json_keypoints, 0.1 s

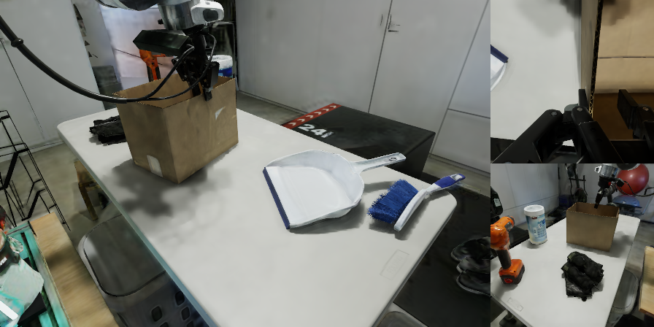R 536 -1 204, 18 5 -98, -18 98 2, 36. Camera 144 -595 438, 56 63 -54, 73 -68 -3
{"arm": {"points": [514.4, -7.3, 322.3, 540.8, -28.8, 203.8, 530.6, 26.5, 204.8]}}

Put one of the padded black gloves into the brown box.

{"arm": {"points": [507.7, -4.7, 366.9, 538.0, -44.5, 247.6, 519.7, 50.2, 250.4]}}
